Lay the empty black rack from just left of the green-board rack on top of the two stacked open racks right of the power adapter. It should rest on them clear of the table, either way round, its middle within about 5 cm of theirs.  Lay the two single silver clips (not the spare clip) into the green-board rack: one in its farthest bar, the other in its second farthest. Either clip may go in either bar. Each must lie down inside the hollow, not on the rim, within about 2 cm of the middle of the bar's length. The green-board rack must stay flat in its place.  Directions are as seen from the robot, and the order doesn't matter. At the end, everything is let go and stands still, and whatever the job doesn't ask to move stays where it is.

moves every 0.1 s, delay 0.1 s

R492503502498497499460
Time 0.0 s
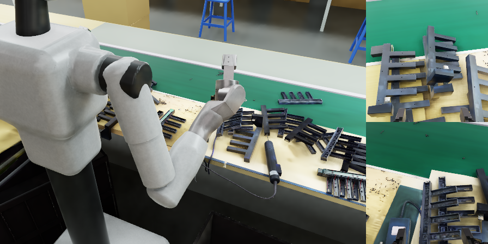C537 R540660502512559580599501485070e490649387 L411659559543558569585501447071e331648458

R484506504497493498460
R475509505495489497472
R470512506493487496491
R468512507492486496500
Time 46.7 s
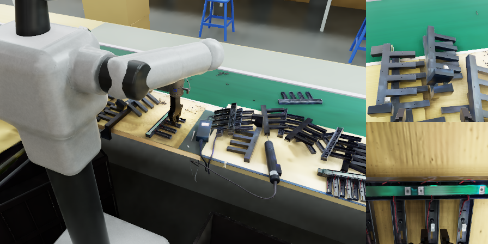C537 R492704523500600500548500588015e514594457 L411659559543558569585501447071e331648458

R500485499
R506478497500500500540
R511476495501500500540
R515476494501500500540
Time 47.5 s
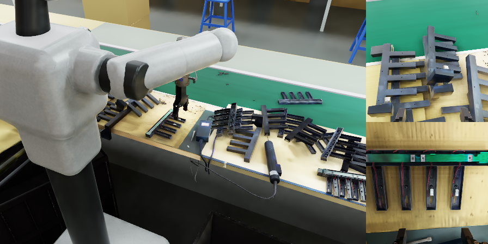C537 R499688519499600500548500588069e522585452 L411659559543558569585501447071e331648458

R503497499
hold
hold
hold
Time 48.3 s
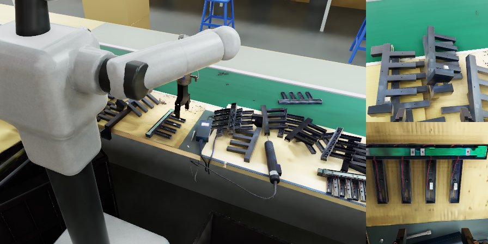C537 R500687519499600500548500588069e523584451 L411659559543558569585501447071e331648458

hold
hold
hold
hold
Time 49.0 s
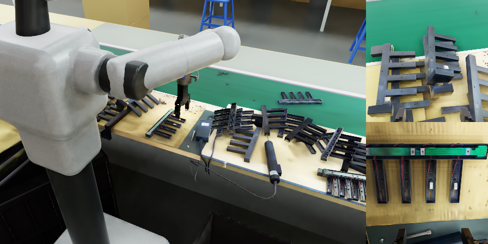C537 R500687519499600500548500588069e523584451 L411659559543558569585501447071e331648458

done
